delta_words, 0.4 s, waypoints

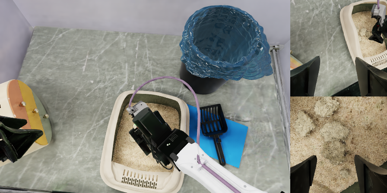R 25 718 106, -25 90 35, 78 -3 63, 67. L -279 462 92, 52 50 69, 85 -27 -45, 59. Camera 770, 0 94 34, 100 0 0

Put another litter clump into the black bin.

R right 1 down 30 near 6 tipnear 2 ccw 1 tipright 1 open 1 L right 0 tipaway 0 open 1
